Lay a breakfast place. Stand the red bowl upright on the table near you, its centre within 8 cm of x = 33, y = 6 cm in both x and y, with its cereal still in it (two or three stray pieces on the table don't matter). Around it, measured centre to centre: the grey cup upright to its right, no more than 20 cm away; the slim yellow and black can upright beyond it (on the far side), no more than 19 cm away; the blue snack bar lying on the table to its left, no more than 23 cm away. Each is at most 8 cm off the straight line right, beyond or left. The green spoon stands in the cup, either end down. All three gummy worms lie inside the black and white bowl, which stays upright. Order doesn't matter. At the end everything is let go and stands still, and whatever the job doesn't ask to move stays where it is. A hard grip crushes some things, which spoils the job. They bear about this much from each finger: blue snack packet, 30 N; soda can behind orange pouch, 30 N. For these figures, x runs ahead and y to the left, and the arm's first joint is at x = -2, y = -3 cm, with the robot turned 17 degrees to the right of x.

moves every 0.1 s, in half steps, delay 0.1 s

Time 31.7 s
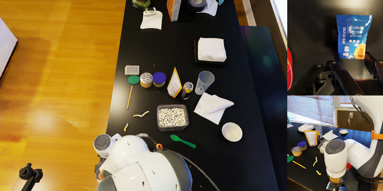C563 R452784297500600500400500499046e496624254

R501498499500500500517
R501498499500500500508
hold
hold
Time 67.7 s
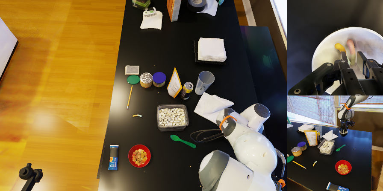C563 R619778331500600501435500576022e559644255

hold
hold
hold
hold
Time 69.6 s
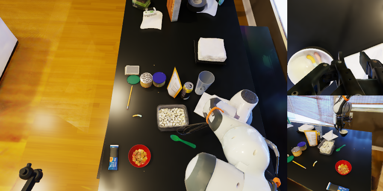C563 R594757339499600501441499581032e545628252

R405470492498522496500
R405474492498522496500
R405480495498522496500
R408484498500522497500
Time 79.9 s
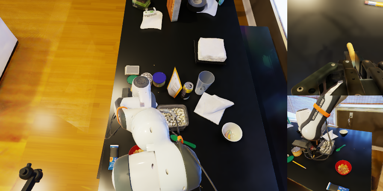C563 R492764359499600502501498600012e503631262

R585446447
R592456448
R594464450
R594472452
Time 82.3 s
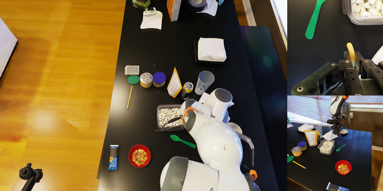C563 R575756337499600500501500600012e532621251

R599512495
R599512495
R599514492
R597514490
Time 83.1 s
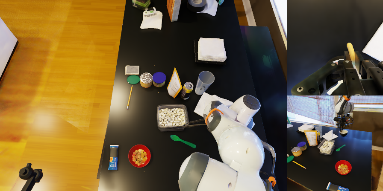C563 R603759332500600502501498600012e544627252

R596528492
R587540492
R575548495
R555546498
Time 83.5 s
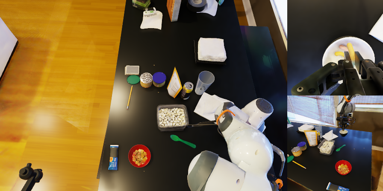C563 R616763330500600502501498600012e549633253

R533548502
R517544508
R508540510
R508534510
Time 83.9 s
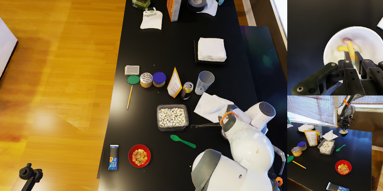C563 R619769329500600500501500600012e552638255

R508530510
R509526511
R509526511
R509522511
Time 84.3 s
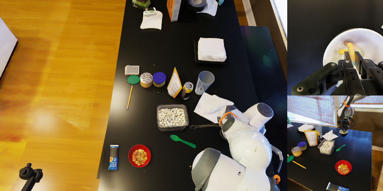C563 R619773329499600499501501600012e553640256

R509522511
R508520512
R508516512
R506512511
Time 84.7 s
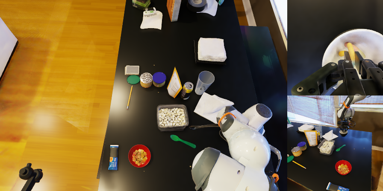C563 R619775329499600499501501600012e554641257

R508508510
R508506510
R508506510
R508506510
R506506508
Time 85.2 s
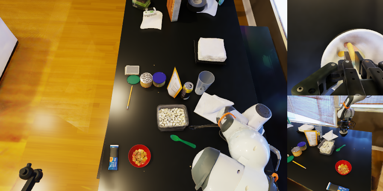C563 R619776329499600500501500600012e554642257

R506504505
R503502503
hold
hold
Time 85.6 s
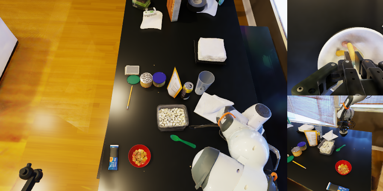C563 R620776330500600500501500600012e554643258

hold
hold
R500498497500500500514
R500498497500500500511
R500498497500500500511
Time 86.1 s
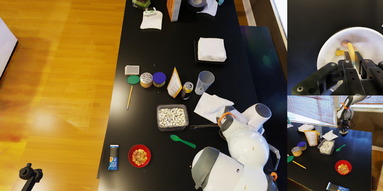C563 R620776330500600500501500600016e554643258

hold
hold
hold
hold
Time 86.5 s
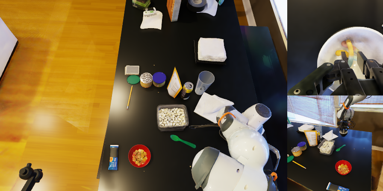C563 R620776330500600500501500600023e554643258

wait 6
R499490499
R499482499
R499456499
R497434497
R478420488499504507516
R456416477498506514516
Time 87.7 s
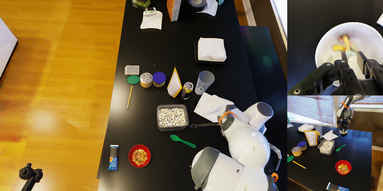C563 R621770332501600502501498600025e553640256

R430434464500510524513
R410452457500512530500
R397474453502512537500
R393486452504512541500
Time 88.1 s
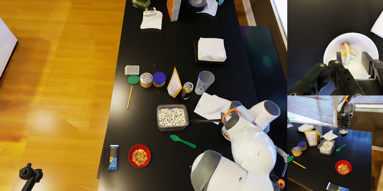C563 R612763328490599503507498600038e551633252

R394494453505514542500
R397498453507516544500
R398500455507516546500
R399502457507516546500
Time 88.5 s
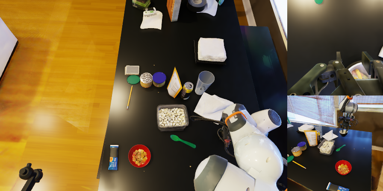C563 R598764323471595508516497599038e552629248

R400502459508516545500
R400502462507514544500
R428496473505510531500
R432492477504508528500
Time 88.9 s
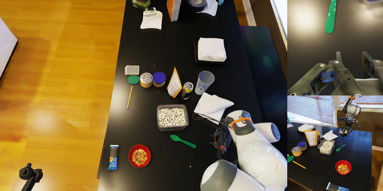C563 R585768317453587514524498597038e555628245

R437490481504508525500
R437490481504508525500
R452488484502504518500
R460488485502504515500
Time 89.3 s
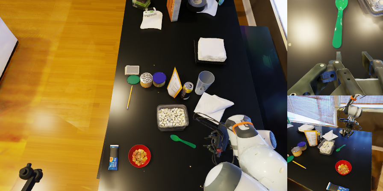C563 R578769315446582517528499596038e556628244

R463486488502504513500
R464484489502502513500
R465484491503502511500
R470484492503502511500
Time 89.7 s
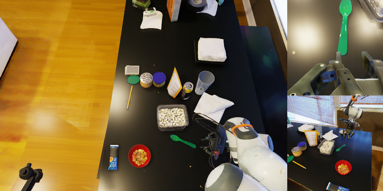C563 R574770313443580518529499596038e556628243

R471484490502502510500
R473484492502502510500
R474484493502502510500
R480484495503502508500
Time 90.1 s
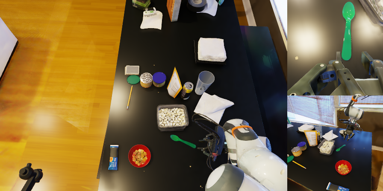C563 R571771312441579519530500595038e557628243

R484482497502502507500
R490482499
R492480500
R492480500
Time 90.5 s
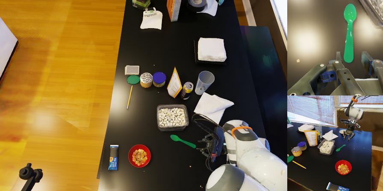C563 R570771312440578519531500595038e557627242

R492480500
R493482499
R496488499
R497494497
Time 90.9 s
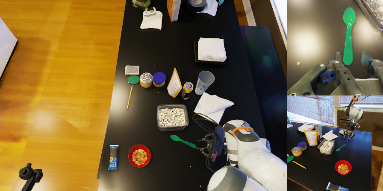C563 R569769312439577520531499595038e557627241

hold
hold
hold
hold
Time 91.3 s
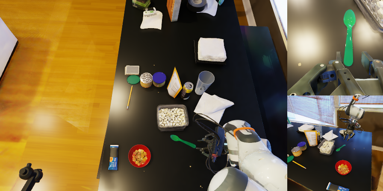C563 R569768312439576521531499595038e557626241

hold
hold
hold
hold
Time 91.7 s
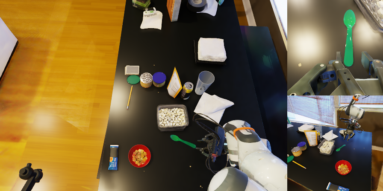C563 R568768312439576521531500595038e557626241

hold
hold
hold
hold
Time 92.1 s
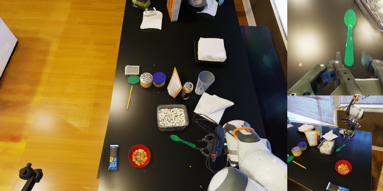C563 R569768311439576520531500595038e557626241

R497520506
R493538510500498500500
R488556513
R488564516
R493566520
R497558521
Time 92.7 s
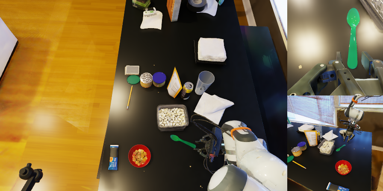C563 R566774311438576518530502595038e558629243

R501548520
R502540518505498497500
R502536518505500497500
R502534518507500495500
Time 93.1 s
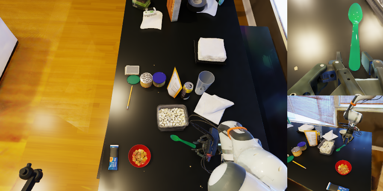C563 R565778312437576517530503595038e560633245

R502534518507500495500
R501534517505500497500
R502530518505500497500
R504524517507500498500
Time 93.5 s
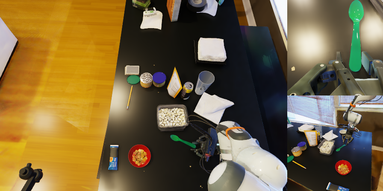C563 R564781312438576517530503595038e560634246

R507520517507500498500
R508516515507500498500
R506516514505500497500
R506514514505500497500
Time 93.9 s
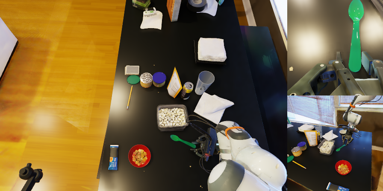C563 R564782313438576517529503596038e561635246

R503514511505500497461
R503510508504500498461
R502506504501500499464
R501502501501500499473
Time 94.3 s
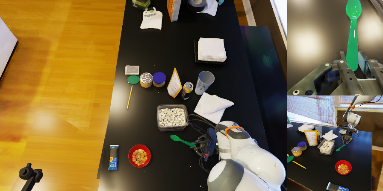C563 R564783314438577519529500596023e561636247

R501502499500500500479
R501500499500500500480
R500500497500500500480
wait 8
R500490497
R500480497
R501454501504494496490
R503426503507488493490
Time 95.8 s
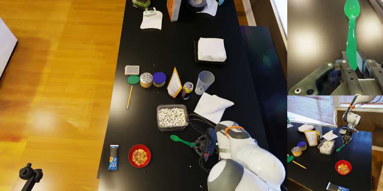C563 R565783315439577519529499596020e561636247

R505404512512480487490
R504388514515474484490
R501386517517468481490
R498390520519462479490
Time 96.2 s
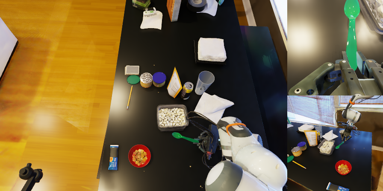C563 R568772320443580521520488597020e557630245

R500398524520460478490
R500406527521458476490
R503416530521458476490
R507422531523458475490
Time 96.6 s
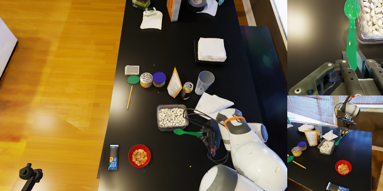C563 R569759326449584521499475597020e551623242

R510430536523458472490
R516434542523458472490
R517436544524458470490
R517438547525458472490
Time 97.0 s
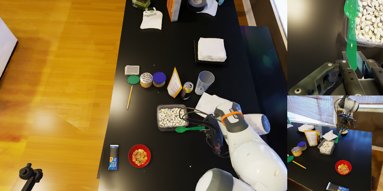C563 R571751332456587522476465591020e548620240

R518442546525458472490
R520442547525458472490
R520444547525460472490
R518444549524460470490
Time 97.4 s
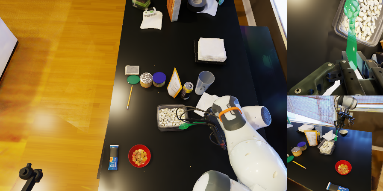C563 R573745339462589526456459580020e546618240

R518444549524460470490
R518444549524458470490
R518444549525458472490
R520444550525458472490
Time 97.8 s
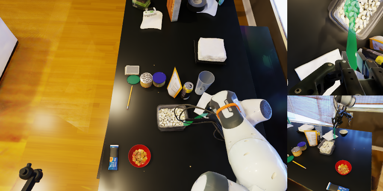C563 R576738347469590531436456564020e545618239

R521444548525458472490
R523444550525460472490
R523442550525460472490
R524442551525460472490
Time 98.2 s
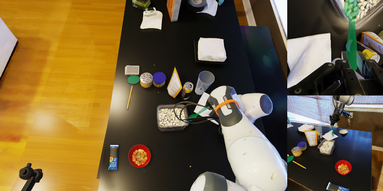C563 R579731355475589538418459541020e545617239

R526442552525458472490
R526444555525458472490
R526444558525458472490
R527446562525460472490
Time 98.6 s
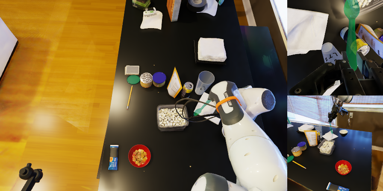C563 R581724362478587544408466521020e545618239

R529446566527460473490
R531444571527460473490
R532442575527460473490
R534438579527460473490
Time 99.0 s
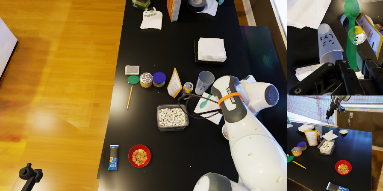C563 R584716371480583552402479496020e547619240

R536436580526462475490
R534436582524464476490
R534436582522466479490
R534436582520468480490
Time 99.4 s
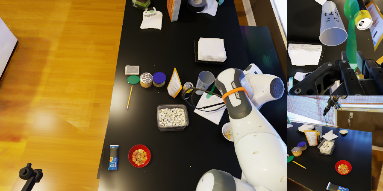C563 R587709380481579558402492480020e550622242

R526452558514476488490
R520468537508484494490
R512482519504490498490
R508488510501494499490
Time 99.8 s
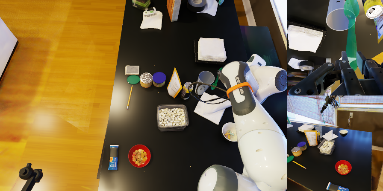C563 R591703388481576562405500470020e553627245

R505488507
R503486503
R504488501
R503492500
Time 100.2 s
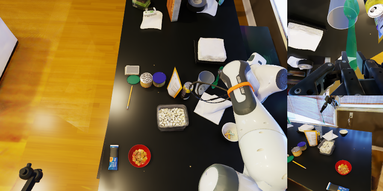C563 R591702389480576561405501468020e554628246

hold
hold
hold
hold
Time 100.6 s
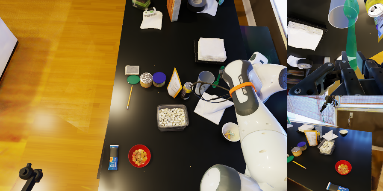C563 R591702389479576561406501467020e554628245

hold
hold
hold
R495500517
R489500536
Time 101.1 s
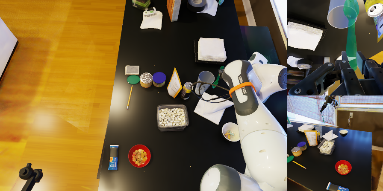C563 R591702389479576561405500468020e554629246

R479500562
R473502584
R474514595
R477524600
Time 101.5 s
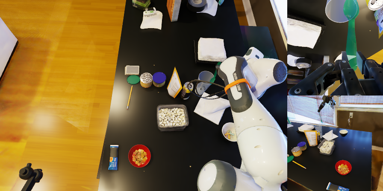C563 R587701398479576561405500467020e553634251

R486550584
R493570571
R501586547
R509594529
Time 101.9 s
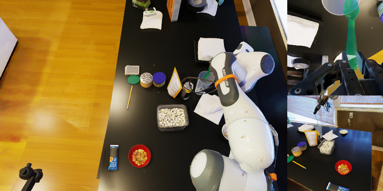C563 R583708407478577561406499467020e553643258

R512594519
R512592516
R509590514505500494490
R506590514505498494490
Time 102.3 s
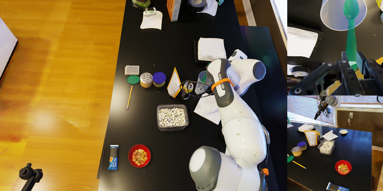C563 R584723408478577560405497468020e554651262

R504586514505498494490
R502576515505498494490
R501560517505498494490
R501546517507498493490
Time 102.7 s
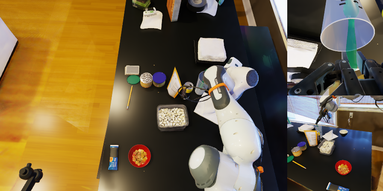C563 R584736408478578559405496469020e555657264

R502536515507498493490
R502528515507498493490
R504520514505498494490
R504518514505498494490
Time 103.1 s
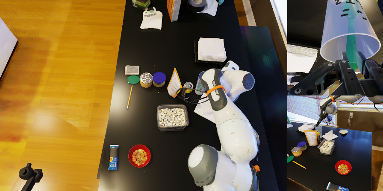C563 R584743408478578559405497469020e555662265

R502516513505498494490
R502518513505498494490
R501514511505498494490
R501514514507498493490
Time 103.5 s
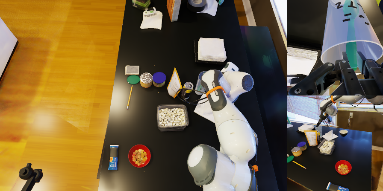C563 R584745408478578559405496469020e555663265

R501514514507498493490
R499510513507498493490
R499506513505498494490
R501502511505498494490
